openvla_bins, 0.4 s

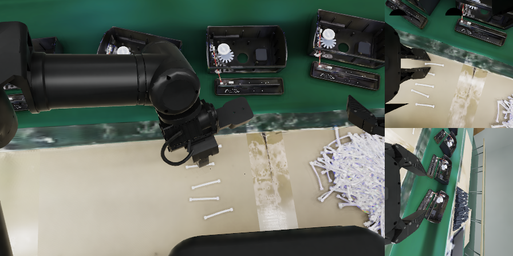R 372 -85 676, -27 -59 76, 94 -32 8, 108. L 12 59 775, 0 25 97, 37 90 -23, 22. Camera 778, 0 -25 -97

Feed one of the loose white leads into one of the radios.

128 128 128 128 128 128 255 129 128 128 128 129 128 0
